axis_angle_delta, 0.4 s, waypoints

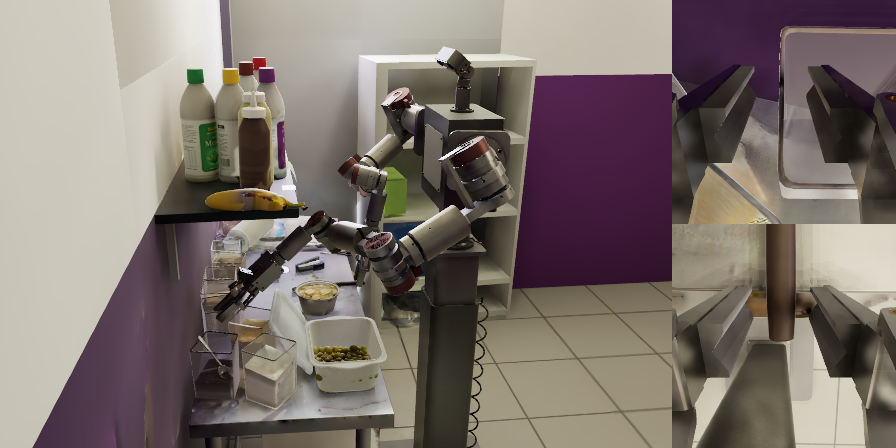R 245 -55 19, 21 -1 -98, 1 -100 1, 34. L 665 330 126, 75 16 -65, 23 -97 3, 30. Camera 515 1775 891, -10 -93 -34, -99 11 0

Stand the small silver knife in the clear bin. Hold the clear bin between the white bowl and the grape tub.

right position: 0.0 0.0 0.0; rotation: 0.34 -0.22 -0.92 0.5; gripper: 0.0
left position: 0.0 -0.1 0.0; rotation: -0.60 0.80 -0.07 0.8; gripper: 0.0
